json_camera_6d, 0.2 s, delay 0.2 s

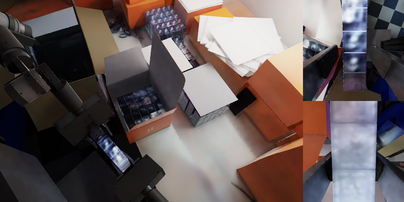R -117 215 711, -65 -41 64, -71 62 -33, 43. L -177 131 687, 24 65 72, -71 62 -33, 57. Camera 958, 0 -46 -89
{"right": {"position": [-0.117, 0.215, 0.711], "rotation": [0.264, 0.673, 0.692, -0.713, 0.619, -0.330], "gripper": 0.043}, "left": {"position": [-0.177, 0.131, 0.687], "rotation": [0.659, 0.434, -0.614, -0.713, 0.621, -0.325], "gripper": 0.057}}

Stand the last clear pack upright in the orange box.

{"right": {"position": [-0.116, 0.215, 0.711], "rotation": [0.262, 0.675, 0.690, -0.715, 0.616, -0.331], "gripper": 0.000}, "left": {"position": [-0.178, 0.138, 0.703], "rotation": [0.662, 0.437, -0.609, -0.712, 0.621, -0.328], "gripper": 0.030}}
